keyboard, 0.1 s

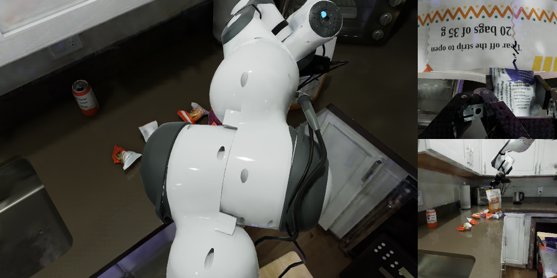R 198 644 757, -5 75 66, -99 6 -15, 50. Camera 911, 0 83 56, 100 0 0

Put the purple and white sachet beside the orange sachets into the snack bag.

> f3 x40
